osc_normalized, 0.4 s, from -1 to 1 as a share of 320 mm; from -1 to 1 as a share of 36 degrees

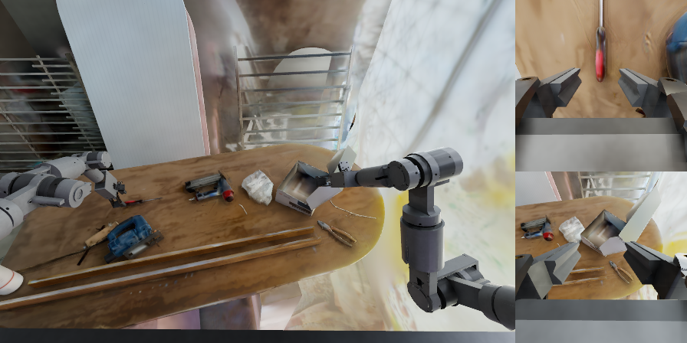R 607 -242 382, 64 6 -77, 9 -100 0, 62. L 760 661 74, 26 7 -96, -93 -25 -27, 55. Base. Camera 105 -1 945, 70 1 -72, 1 -100 0

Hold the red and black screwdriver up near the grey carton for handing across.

[0.004, -0.001, -0.013, -0.001, -0.004, -0.001, -0.72, 0.020, 0.015, -0.042, -0.009, 0.052, -0.015, -0.52, 0.000, 0.000, 0.000]
